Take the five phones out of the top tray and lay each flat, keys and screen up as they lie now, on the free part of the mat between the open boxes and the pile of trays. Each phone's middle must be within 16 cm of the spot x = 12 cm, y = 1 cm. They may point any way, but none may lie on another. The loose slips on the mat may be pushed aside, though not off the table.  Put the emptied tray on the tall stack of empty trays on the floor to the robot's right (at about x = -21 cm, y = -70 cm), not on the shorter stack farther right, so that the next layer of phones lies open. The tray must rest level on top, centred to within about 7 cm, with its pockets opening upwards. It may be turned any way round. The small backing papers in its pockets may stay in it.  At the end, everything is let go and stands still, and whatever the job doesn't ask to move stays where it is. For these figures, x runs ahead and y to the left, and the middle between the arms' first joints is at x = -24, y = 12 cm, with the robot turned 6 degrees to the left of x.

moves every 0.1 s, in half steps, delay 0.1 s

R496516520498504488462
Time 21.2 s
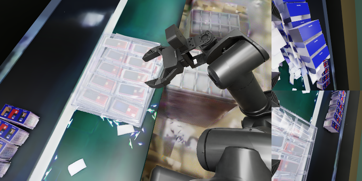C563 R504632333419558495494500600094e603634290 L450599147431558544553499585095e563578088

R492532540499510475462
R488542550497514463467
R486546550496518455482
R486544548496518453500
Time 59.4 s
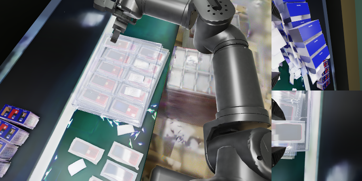C563 R474662405465592520524488596054e549583336 L450599147431558544553499585095e563578088

R501504497
R501504497
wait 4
R503524501500502500500
R505546503500504500500
R508552504
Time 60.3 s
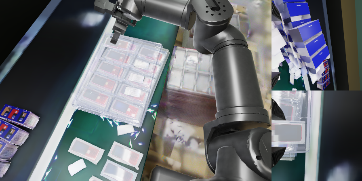C563 R474665405466592520525488596054e549584336 L450599147431558544553499585095e563578088

R505546503
R503532501494500500500
R505522503486500502500
R502508506485502505500
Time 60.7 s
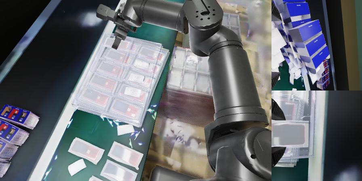C563 R475673405466592518525490596054e546586336 L450599147431558544553499585095e563578088

R504504505485502505500
R501500504492502502460
R504500505500502500460
R503500501500500500460
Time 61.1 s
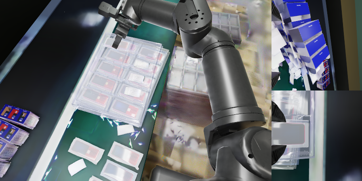C563 R474674405464593510526500597046e541587336 L450599147431558544553499585095e563578088

R503500501500500500460
R503500501500500500460
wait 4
R503484501
R502466499
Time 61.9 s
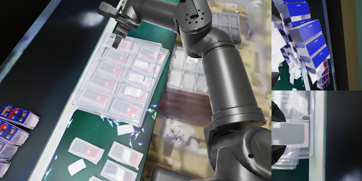C563 R475674405464593510526500597046e542587336 L450599147431558544553499585095e563578088

R494434495
R489414491
R478428442
R471450392
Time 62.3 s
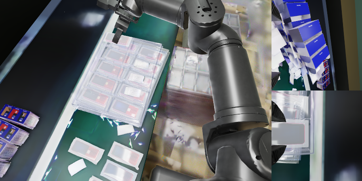C563 R476663403465593511527499596046e546583336 L450599147431558544553499585095e563578088

R464472358
R462482357499498504490
R468492357499500503490
R471492360501502502490
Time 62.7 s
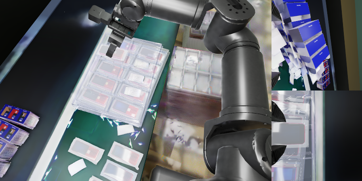C563 R471659376465593511529500596046e558582336 L450599147431558544553499585095e563578088

R475496359501502502490
R476500361498502501490
R478502360500504500490
R478504360500504500490
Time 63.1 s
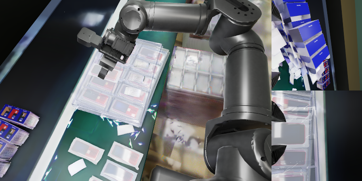C563 R466658348464593512532500595046e561584336 L450599147431558544553499585095e563578088

R480504353498502501490
R478504354500502500490
R479506352499500498490
R480506353499500498490
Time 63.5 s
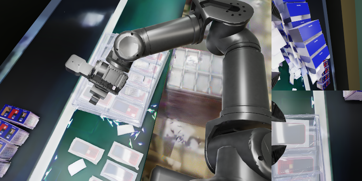C563 R461659321465592514537500593046e557584336 L450599147431558544553499585095e563578088

R482536367
R485566377500500500490
R497600421
R501618456
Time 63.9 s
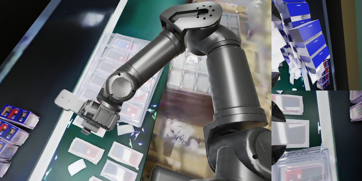C563 R457668296464592515539500592046e543586336 L450599147431558544553499585095e563578088

R507602487
R506576494
R500544500
R499528498
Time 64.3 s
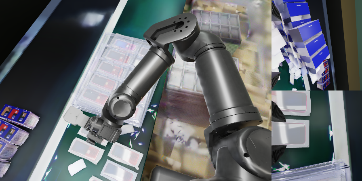C563 R457684293465592515538500592046e537591334 L450599147431558544553499585095e563578088

R496510499
R497504499
R497500497
R497500497
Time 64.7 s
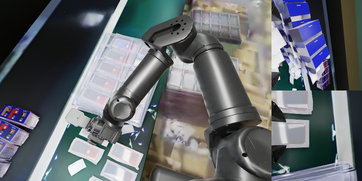C563 R457688293465593515538500592046e536592334 L450599147431558544553499585095e563578088

R497498497
R497498499
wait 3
R497498499498500501514
R497498499498500501511
R499498503500500500509
hold
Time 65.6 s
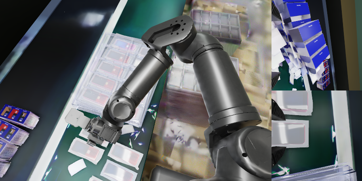C563 R457688292465593514538500593054e535592334 L450599147431558544553499585095e563578088

hold
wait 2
R500472500
R500442500
R499402504
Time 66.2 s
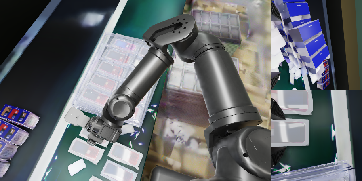C563 R458687293466593514538500592055e536592334 L450599147431558544553499585095e563578088

R504378511501496502500
R520388550502494506500
R537408585500492506500
R557450610499494504484
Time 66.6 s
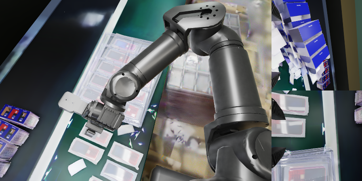C563 R462664300465593513535500594055e550585336 L450599147431558544553499585095e563578088

R558476620502494506484
R566496626501494504487
R564498627502494506495
R564500627503496503500
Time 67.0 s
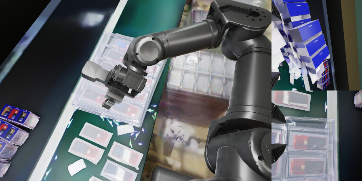C563 R474660323461591511528500596041e573587334 L450599147431558544553499585095e563578088

R565500622501496502500
R552498601
R543496583
R519498540
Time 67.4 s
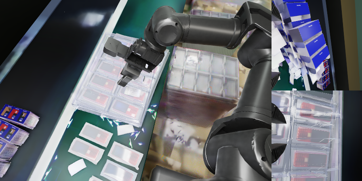C563 R487660346460591510525500597040e584590330 L450599147431558544553499585095e563578088

R505498515
hold
hold
R497520499
R496540499
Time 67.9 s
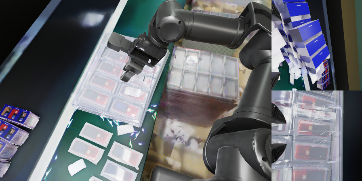C563 R488660350459591511526500597040e586590329 L450599147431558544553499585095e563578088

R503552495
R504552492
R502542493
R505536494
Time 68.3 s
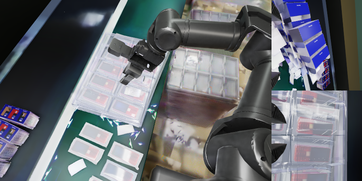C563 R487668350459590511526500596040e586591329 L450599147431558544553499585095e563578088

R503524497
R503518497
R501510497500500500460
R501506497500500500460
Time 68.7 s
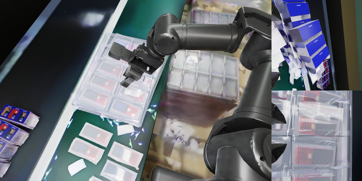C563 R488672350459591511526500597040e585591329 L450599147431558544553499585095e563578088

R503504497500500500470
R504504499501500497488
R504504499501500497488
R501504497500500500488
